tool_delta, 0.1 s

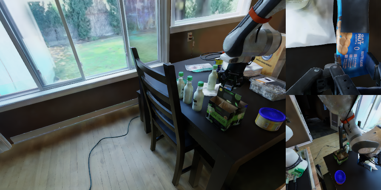R 428 419 653, -6 100 6, 82 8 -56, 39. Camera 494, -4 54 84, 100 8 0

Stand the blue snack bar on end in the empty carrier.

R510488456513481514487
